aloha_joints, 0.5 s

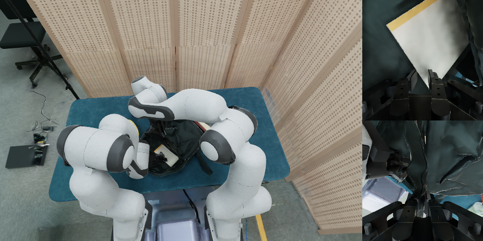R joints 7 20 37 -105 -8 92 -49, 367 78 218, -39 -29 -87, 76 -64 -12, 9. L joints -9 3 -7 -167 -105 143 25, 281 87 31, 12 -64 -76, 22 -73 64, 21. Camera -133 -24 1176, 52 0 -85, 0 -100 0
[-0.162, 0.058, -0.115, -2.907, -1.827, 2.504, 0.436, 0.25, 0.127, 0.342, 0.650, -1.840, -0.132, 1.611, -0.849, 0.11]

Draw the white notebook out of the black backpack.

[-0.158, 0.063, -0.112, -2.905, -1.822, 2.506, 0.443, 0.00, 0.127, 0.342, 0.649, -1.840, -0.132, 1.611, -0.849, 0.00]
